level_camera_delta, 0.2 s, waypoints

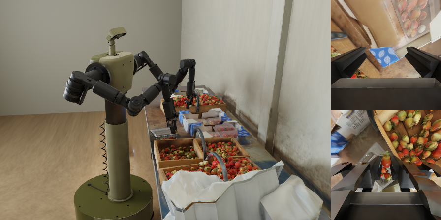R 54 740 1660, 20 98 1, -40 9 -91, 16. L 183 739 2092, -4 100 1, -34 -1 -94, 78. Camera 857, 0 34 94, 100 0 0

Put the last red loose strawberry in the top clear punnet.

R482506526510546504501 L499501502500500500500
